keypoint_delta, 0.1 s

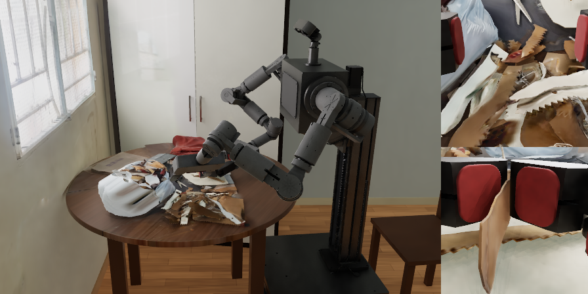R -79 835 1939, -78 23 -58, -60 0 80, 1. L -136 742 1702, -24 55 80, 97 5 25, 106. Camera 880, 0 34 94, 100 0 0

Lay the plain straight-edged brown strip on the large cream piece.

R499500510496501505501500498 L500501501503501499503502501
